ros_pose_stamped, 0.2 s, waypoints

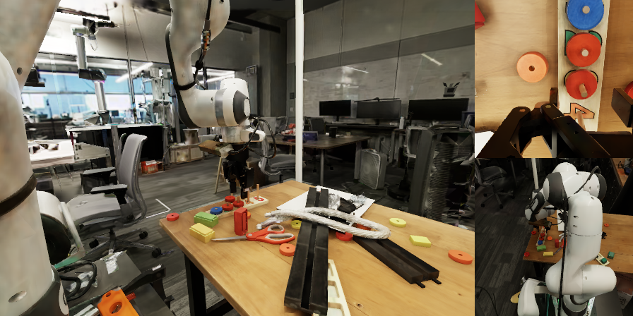R 513 253 53, 0 -1 -100, 8 100 -1, 55. Camera 76 -304 319, 60 77 -21, 78 -62 -3
pose: {position: {x: 0.5133, y: 0.2532, z: 0.0527}, orientation: {x: -0.039, y: -0.999, z: 0.003, w: 0.002}}
gripper: {position: 0.0552}

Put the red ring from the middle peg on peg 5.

pose: {position: {x: 0.5173, y: 0.2549, z: 0.0414}, orientation: {x: -0.034, y: -0.999, z: 0.001, w: 0.003}}
gripper: {position: 0.0557}
